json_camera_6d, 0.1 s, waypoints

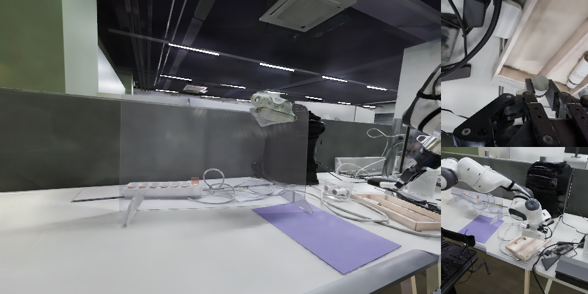R 744 155 747, -25 81 53, -89 2 -46, 22. Camera 290, 5 -99 -10
{"arm": {"position": [0.744, 0.155, 0.747], "rotation": [0.382, 0.584, -0.716, -0.890, 0.023, -0.456], "gripper": 0.022}}

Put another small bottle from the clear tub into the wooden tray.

{"arm": {"position": [0.739, 0.186, 0.744], "rotation": [0.250, 0.595, -0.764, -0.945, -0.022, -0.326], "gripper": 0.000}}
